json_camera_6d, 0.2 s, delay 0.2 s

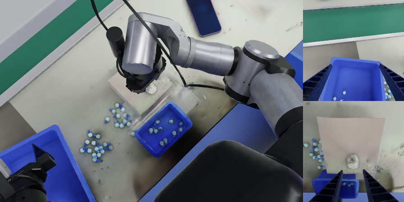R -6 -50 1043, 0 23 97, 69 -71 17, 46. L -332 141 875, -45 -53 72, 82 -56 11, 103. Camera 1104, 0 -24 -97
{"right": {"position": [-0.006, -0.050, 1.043], "rotation": [-0.726, -0.668, 0.163, 0.687, -0.707, 0.166], "gripper": 0.046}, "left": {"position": [-0.332, 0.141, 0.875], "rotation": [-0.348, -0.639, -0.685, 0.821, -0.561, 0.106], "gripper": 0.103}}

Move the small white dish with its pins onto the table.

{"right": {"position": [-0.007, -0.044, 1.070], "rotation": [-0.779, -0.607, 0.155, 0.627, -0.757, 0.186], "gripper": 0.046}, "left": {"position": [-0.332, 0.141, 0.875], "rotation": [-0.348, -0.639, -0.685, 0.821, -0.561, 0.106], "gripper": 0.103}}
